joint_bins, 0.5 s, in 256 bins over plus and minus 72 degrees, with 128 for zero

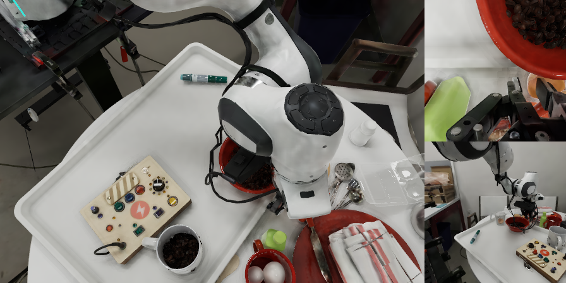R joints -1 74 1 -58 1 139 -4, 785 16 38, 11 5 -99, -4 100 5, 22. Camera 782 -222 659, -31 34 -89, 75 66 -1

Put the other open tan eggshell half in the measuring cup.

128 129 128 130 128 126 128 0
